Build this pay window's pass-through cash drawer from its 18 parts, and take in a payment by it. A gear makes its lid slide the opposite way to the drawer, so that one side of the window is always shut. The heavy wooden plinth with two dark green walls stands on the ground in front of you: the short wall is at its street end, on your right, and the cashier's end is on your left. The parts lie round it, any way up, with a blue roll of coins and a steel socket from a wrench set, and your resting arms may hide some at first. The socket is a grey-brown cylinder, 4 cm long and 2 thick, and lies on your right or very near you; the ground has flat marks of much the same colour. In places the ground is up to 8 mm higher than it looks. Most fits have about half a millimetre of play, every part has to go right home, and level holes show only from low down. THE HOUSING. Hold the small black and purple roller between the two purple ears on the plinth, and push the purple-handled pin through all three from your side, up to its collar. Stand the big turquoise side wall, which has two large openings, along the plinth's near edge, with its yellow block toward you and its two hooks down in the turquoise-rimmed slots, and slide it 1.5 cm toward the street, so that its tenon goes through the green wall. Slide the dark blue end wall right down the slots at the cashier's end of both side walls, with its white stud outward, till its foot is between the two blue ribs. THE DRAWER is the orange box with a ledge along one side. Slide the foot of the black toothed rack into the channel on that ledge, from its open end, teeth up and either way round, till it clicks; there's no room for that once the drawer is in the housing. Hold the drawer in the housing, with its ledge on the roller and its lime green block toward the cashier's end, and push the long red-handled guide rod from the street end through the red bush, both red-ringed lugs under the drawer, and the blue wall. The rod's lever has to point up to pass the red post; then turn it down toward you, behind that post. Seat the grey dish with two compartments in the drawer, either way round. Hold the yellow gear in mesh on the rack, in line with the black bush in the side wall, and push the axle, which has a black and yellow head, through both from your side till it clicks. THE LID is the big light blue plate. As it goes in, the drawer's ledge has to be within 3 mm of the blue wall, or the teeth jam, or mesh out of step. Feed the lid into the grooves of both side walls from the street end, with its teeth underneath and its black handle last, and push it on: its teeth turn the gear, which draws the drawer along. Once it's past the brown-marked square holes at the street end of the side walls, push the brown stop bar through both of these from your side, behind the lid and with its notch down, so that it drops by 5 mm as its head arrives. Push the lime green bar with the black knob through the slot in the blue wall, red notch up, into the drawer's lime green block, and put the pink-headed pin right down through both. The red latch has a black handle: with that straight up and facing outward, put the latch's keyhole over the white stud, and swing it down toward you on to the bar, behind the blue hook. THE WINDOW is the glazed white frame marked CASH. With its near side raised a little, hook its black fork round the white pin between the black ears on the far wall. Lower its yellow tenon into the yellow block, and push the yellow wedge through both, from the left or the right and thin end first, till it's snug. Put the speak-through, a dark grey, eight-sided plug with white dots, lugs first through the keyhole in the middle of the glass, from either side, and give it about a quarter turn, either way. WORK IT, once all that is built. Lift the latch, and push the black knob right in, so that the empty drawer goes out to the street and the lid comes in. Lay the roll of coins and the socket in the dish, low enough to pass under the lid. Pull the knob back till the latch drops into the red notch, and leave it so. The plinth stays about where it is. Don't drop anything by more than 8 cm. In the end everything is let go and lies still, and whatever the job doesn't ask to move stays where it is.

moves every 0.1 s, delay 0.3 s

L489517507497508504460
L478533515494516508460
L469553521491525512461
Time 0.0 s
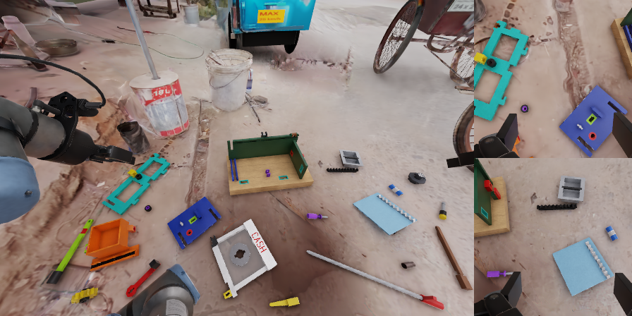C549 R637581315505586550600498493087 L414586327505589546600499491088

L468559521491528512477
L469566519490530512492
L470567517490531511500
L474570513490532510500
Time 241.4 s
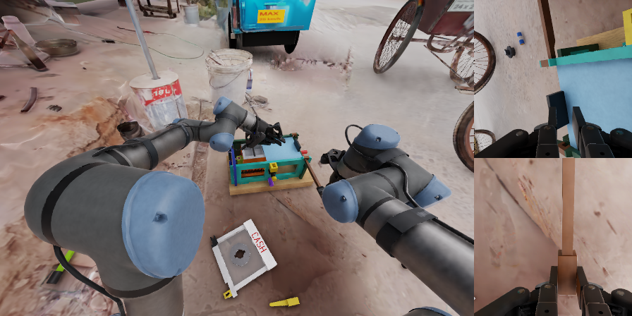C549 R579642323499600499599501512019 L546625385580559500441580509017

R499498509
R499498509
R499499507
R499499504
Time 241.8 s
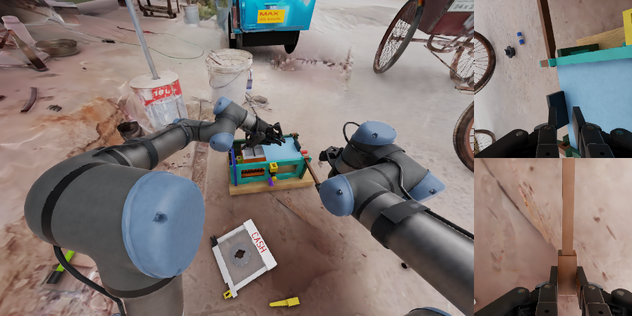C549 R579642326499600500599501512019 L546625385580559500441580509017

R500500504
R500500504
R500500505
R499499505
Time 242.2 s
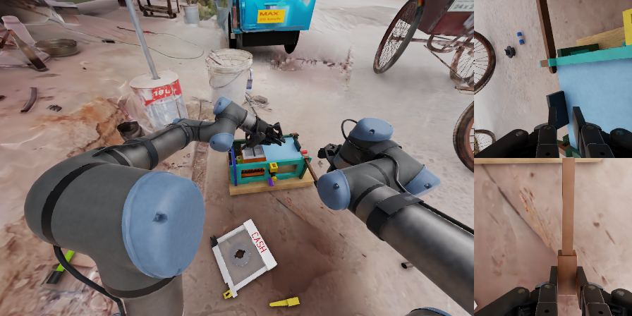C549 R578642328499600500599501512019 L546625385580559500441580509017

R499500507
R498500509
R499500507
R499500503
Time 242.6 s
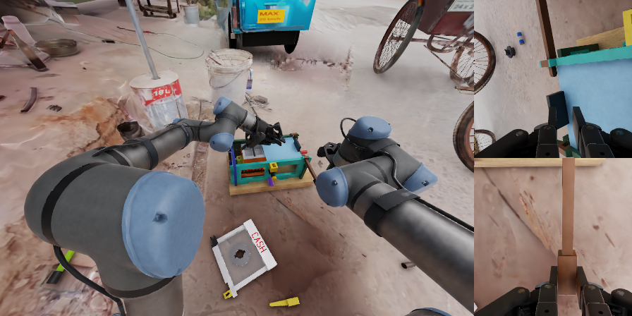C549 R578641330499600500599501512019 L546625385580559500441580509017

hold
hold
hold
R499500506
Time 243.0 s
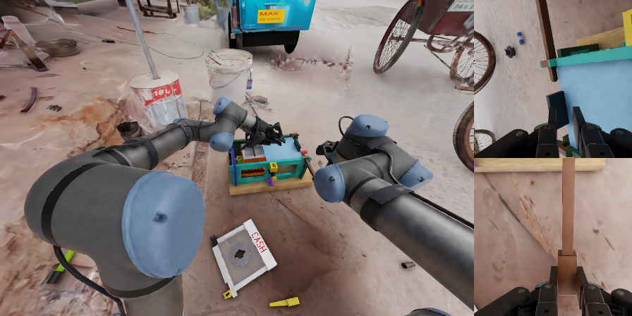C549 R578641332499600500599501512019 L546625385580559500441580509017

R499500513
R498500520
R498500523
R497500524
R497499524
R497500524
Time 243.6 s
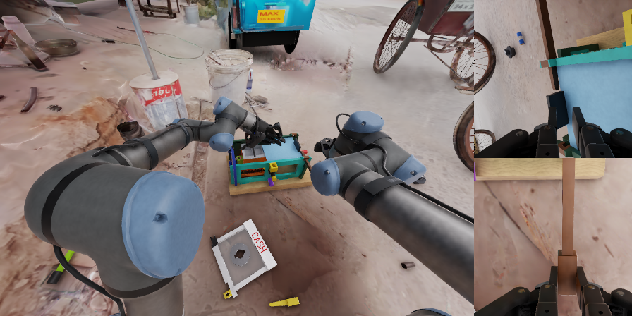C549 R577642336499600500599501512019 L546625385580559500441580509017

R498500524
R498500524
R498499524
R497500524
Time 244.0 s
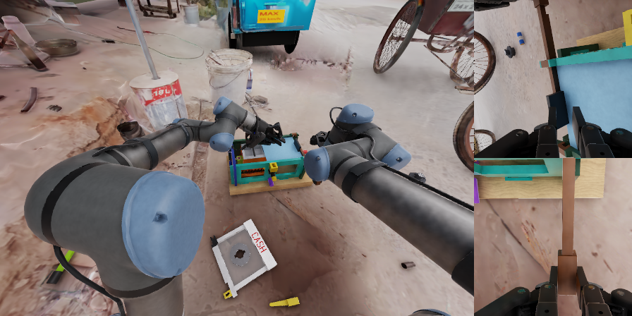C549 R576642345499600500599501512019 L546625385580559500441580509017

R497500524
R498500522
R498500519
R499500511
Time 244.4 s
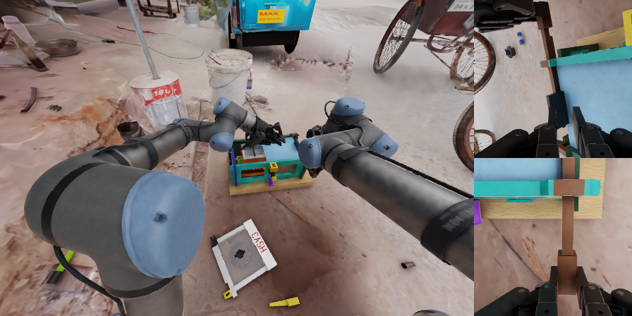C549 R575641354499600500599501512019 L546625385580559500441580509017

R500500504
hold
hold
hold
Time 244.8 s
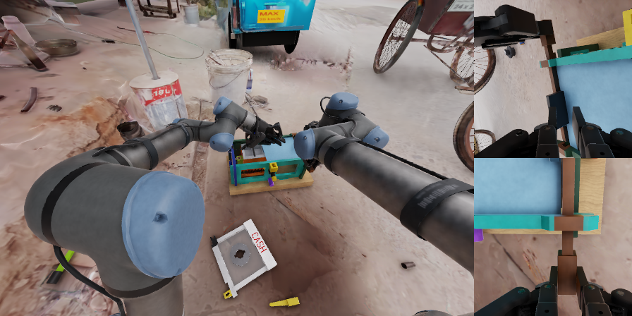C549 R574641360499600500599501512019 L546625385580559500441580509017

hold
R500500502501500500490
R500500504502500500490
R499500505
R499500504
R499500504
R499500505
R499500505
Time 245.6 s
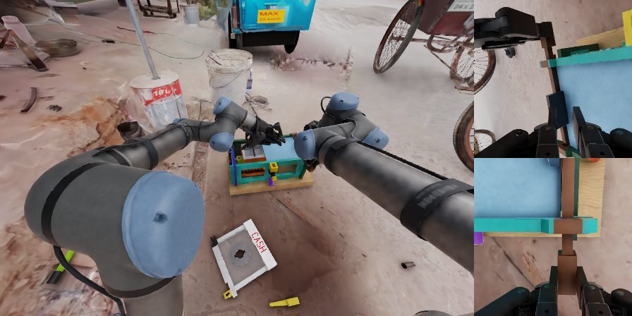C549 R574641361499600501599501512019 L546625385580559500441580509017

R500500505
R500500504
R500500504
R499500504
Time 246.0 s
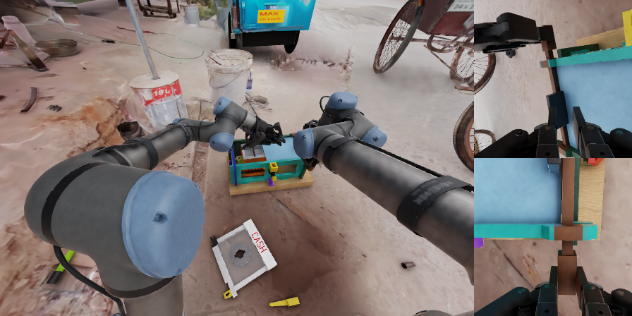C549 R574641363499600501599501512019 L546625385580559500441580509017

R499500505
R499500505
R499500505
R499500504
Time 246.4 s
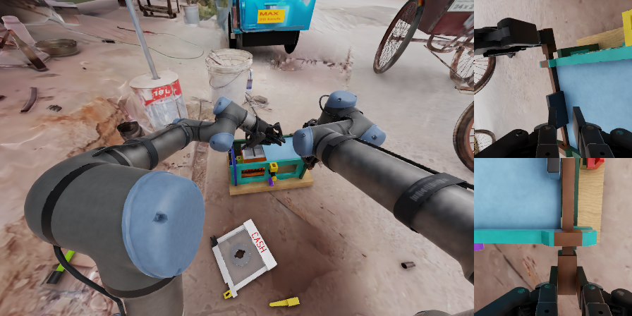C549 R574641364499600501599501512019 L546625385580559500441580509017

R500500504
R500500503
hold
hold
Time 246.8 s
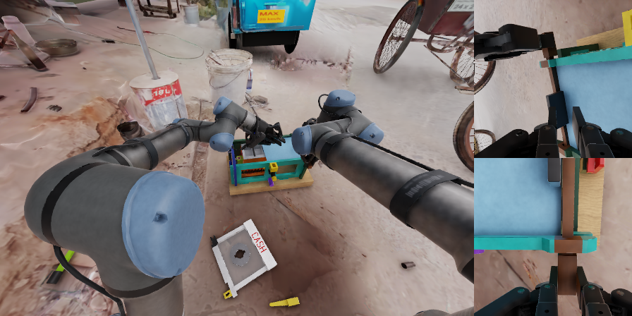C549 R574641365499600501599500512019 L546625385580559500441580509017

hold
R500500499
R500499498
R500500499
R500502499
R500503499
R500504499
R500503499
R500502499
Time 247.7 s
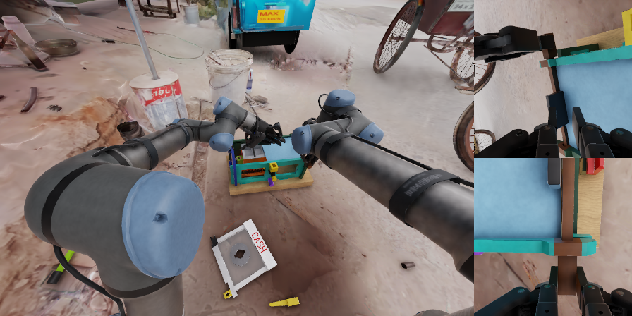C549 R574641366499600501599501512019 L546625385580559500441580509017

hold
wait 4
R500501500500500500514
R500500500500500500513
R500500500500500500513
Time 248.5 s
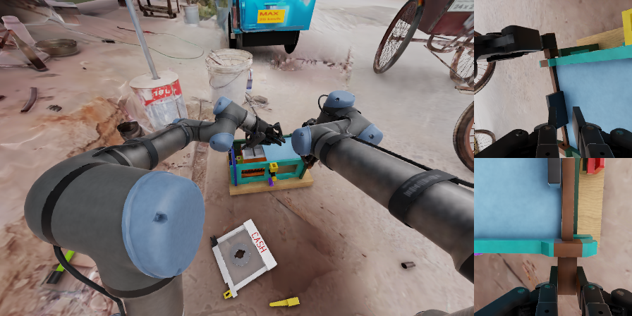C549 R574642366499600501599500512019 L546625385580559500441580509017

R500500500500500500508
hold
hold
R500484500 L486495509498495501523
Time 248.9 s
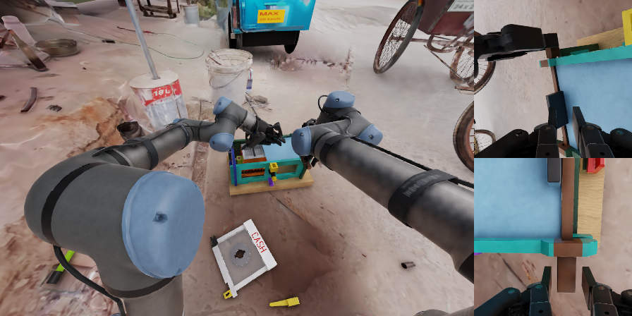C549 R574642365499600501599500512032 L546625385580559500441580509017

R500469500 L471489519496490502523
R509453500 L451481529493484503522
R518449500 L442477531491482503510
R538456499 L435474532490480503500
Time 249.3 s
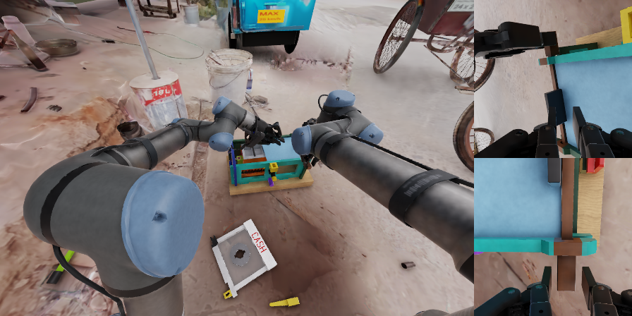C549 R574640365499600501599500512031 L543624386580560502440580506024

R551466499 L435474530491480503500
R557475497 L433476526491480503500
R554475495 L432477523491480503500
R542481494 L429486519491480502500
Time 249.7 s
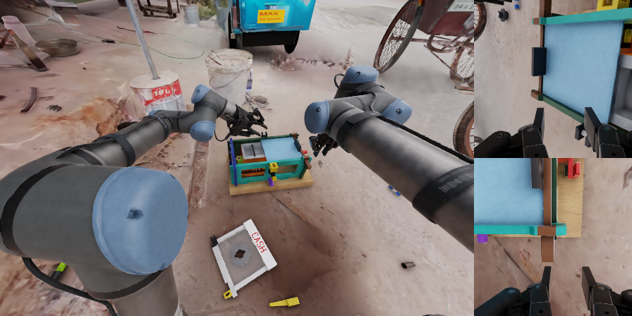C549 R583624365500600501599500512031 L522617398576564513438577483040

R533485495 L427494517491480502500
R516492497 L426507513492481502500
R506496499 L427513510492482502500
R499498500 L427516506492482502500
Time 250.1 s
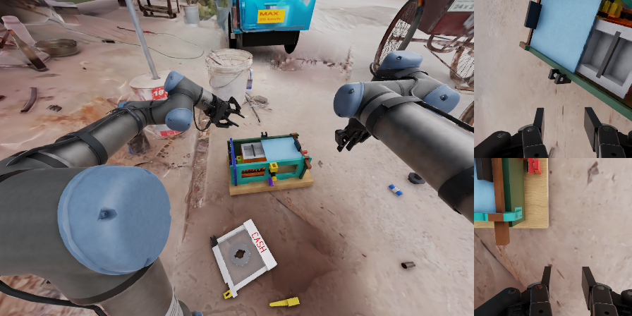C549 R601616364500600501599500512031 L496610406569568524444572459040

L427516504492481501500
L427516499492481501500
L426517497492481501500
L427516493492481501500
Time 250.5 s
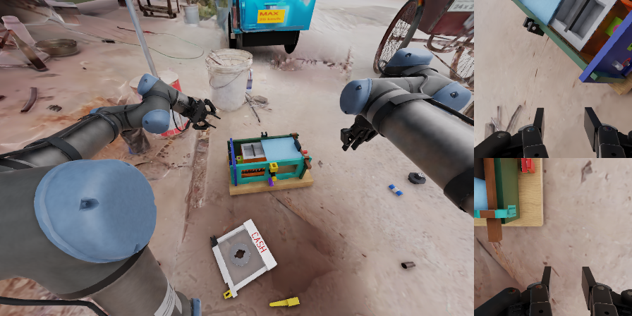C549 R604615364499600501599500512031 L469615409561573531454565439040

L427517491492481500500
L428516487492481500500
L428516485492480500500
L430516481492480500500
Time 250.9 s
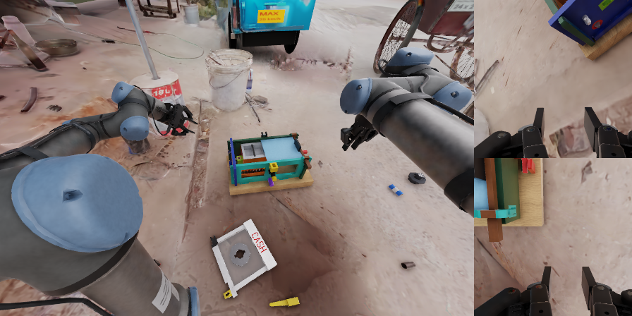C549 R604614364499600501599500512031 L442622408552577537471557423040

L430517479492480499500
L431517474492480499500
L432517472492479499500
L434517468493479499500
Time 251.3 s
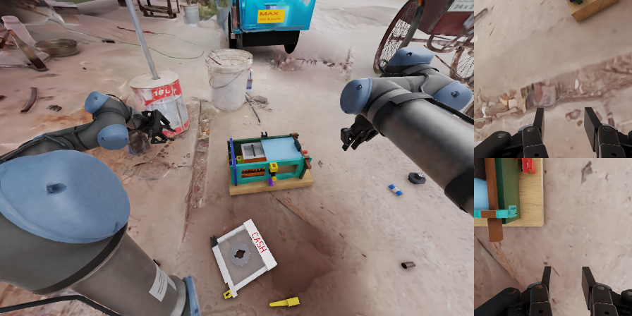C549 R604614364499600501599500512031 L416628402542581541492549413040

L435517466493479499500
L437517462493478499500
L439517460492478498500
L441517456492478498500
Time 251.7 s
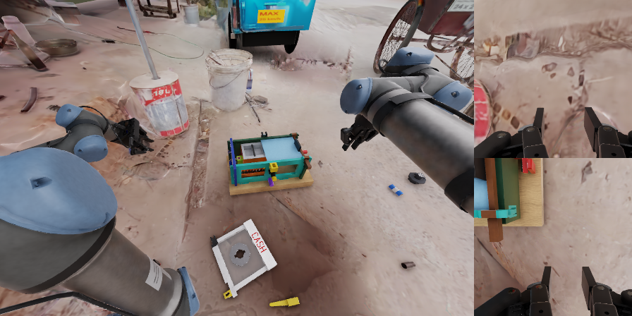C549 R604614364499600501599500512031 L391635391532584543516539410040

L442517454492478498500
L446517451493477498500
L448518449493477497500
L452518445493477497500
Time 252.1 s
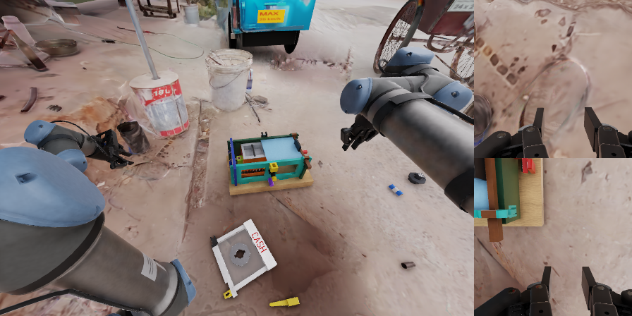C549 R604614364499600501599500512031 L368642375522588542542530414040

L453517443493477497500
L457517440493476497500
L459517439493476497500
L465518437493475497500
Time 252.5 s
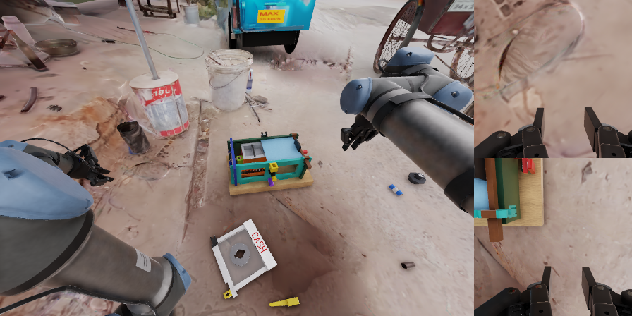C549 R604614364499600501599500512031 L349649356514591539567520428040

L467518435493475497500
L472518432493474496500
L475517431493474496500
L481517430493474496500
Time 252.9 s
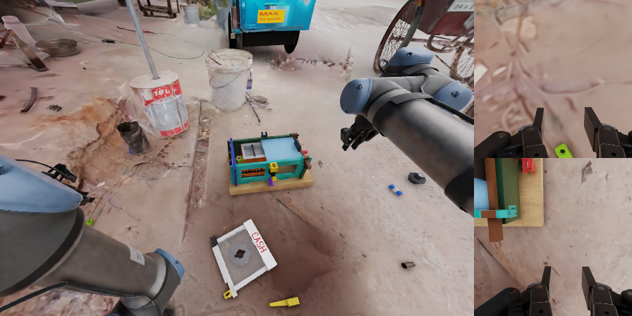C549 R604614364499600501599500512031 L334656330506594533589510455040

L484517431493474496500
L489515442494478497500
L493511455496482498500
L498505477498491499500
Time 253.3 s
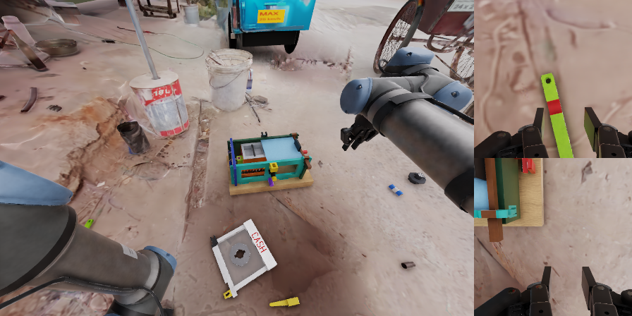C549 R604614364499600501599500512031 L327662307502597526598503482040

L499501490499496499500
hold
hold
hold
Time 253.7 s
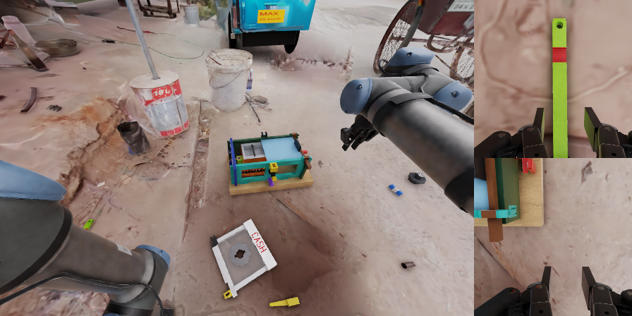C549 R604614364499600501599500512031 L324666293500598522600500501040

hold
L500509502501501501500
L499517503
L500524504
L500523503501500500500
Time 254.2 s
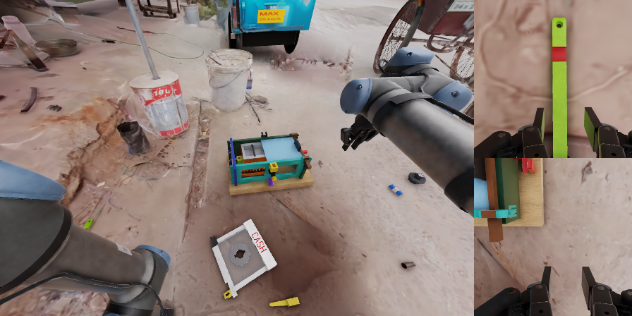C549 R604614364499600501599501512031 L324666293500598521600500501040

L501525504
L500526505
L500524505
L501520505
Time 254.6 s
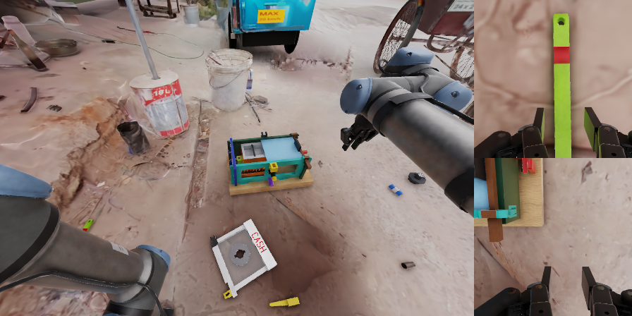C549 R604614364499600501599501512031 L324674294499597523600501500040

L501514504
L501510503
L500506501
L501504500
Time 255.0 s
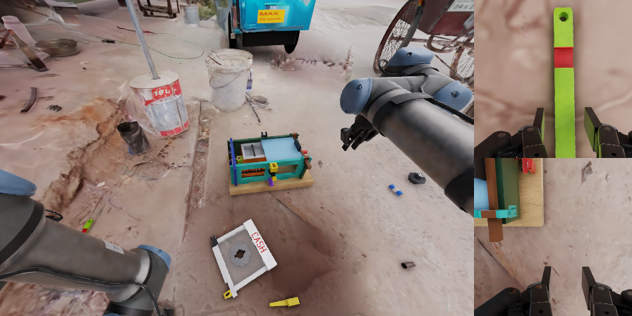C549 R604614364499600501599501512031 L324682296499597523600501501040

L501502500500500499460
L501500500500500499460
L500500500500500500461
L500500500500500500476
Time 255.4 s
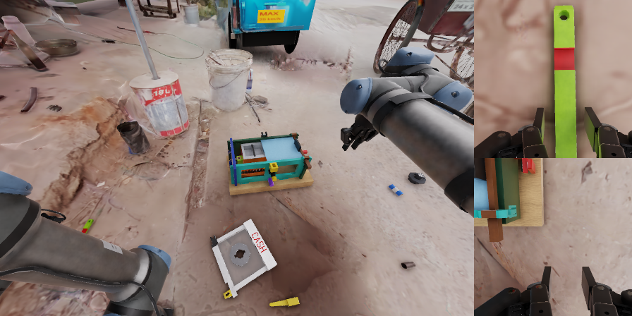C549 R604614364499600501599501512031 L324684296499597523600501501040

L500500500500500500480
L500500500500500500480
L500500500500500500480
hold
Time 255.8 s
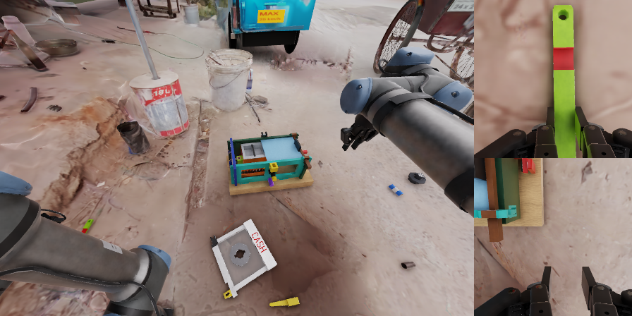C549 R604614364499600501599501512031 L324684296500597523600500501020

hold
hold
hold
L500478501
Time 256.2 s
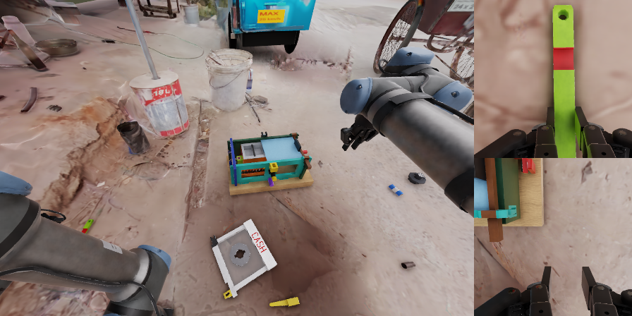C549 R604614364499600501599501512031 L324684296500597523600500501020

L500456502
L508454526500508501490
L519471549500515501490
L530487566500521500490
L533490566501520500490
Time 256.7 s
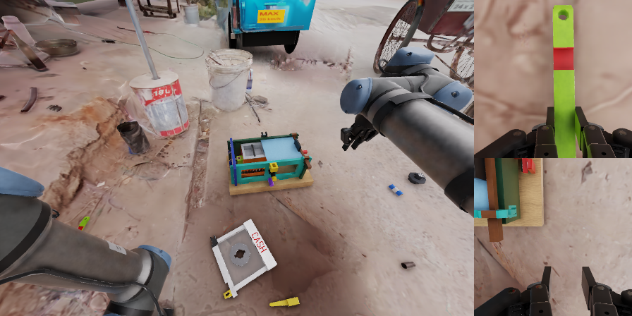C549 R604614364499600501599501512031 L324675297500597523600500500020

L538493564501520500490
L541493563501520500490
L545493559500520500490
L547492557500520500490
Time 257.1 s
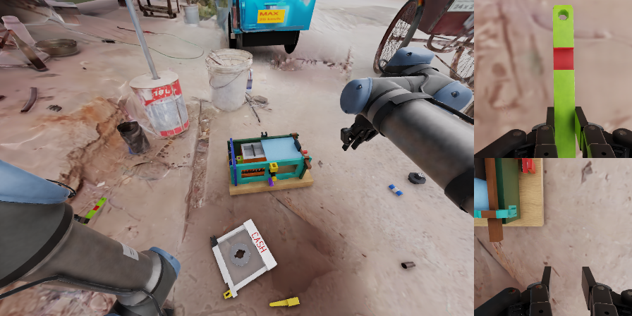C549 R604614364499600501599501512031 L335669320505597523597500476020

L551493553500519500490
L553493551500519499490
L557494548500519499490
L559493546501519500490
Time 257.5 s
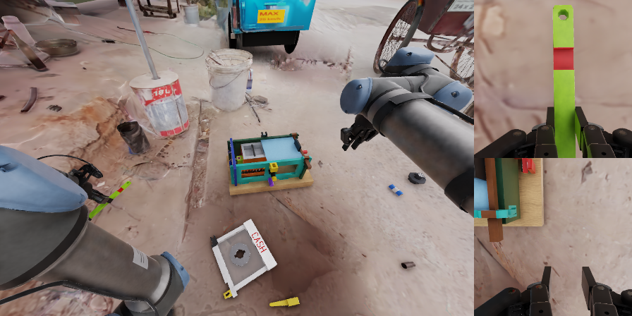C549 R604614364499600501599501512031 L351666342511597521588500452020

L562494542501518500490
L563493539500518500490
L565494535500518499490
L567494532500518500490
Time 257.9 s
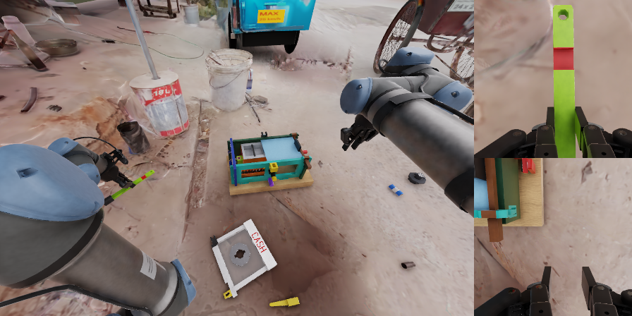C549 R604614364499600501599501512031 L372664359516597518574500433020

L569495528501518499490
L570494526500517500490
L571494521500517499490
L573494519500517500490
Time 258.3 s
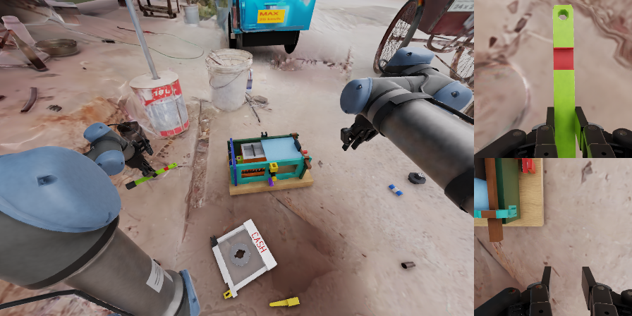C549 R604614364499600501599501512031 L396661372520597514557500418020

L573495514500517500490
L574495512500517500490
L571495506500516500490
L570495504500516499490
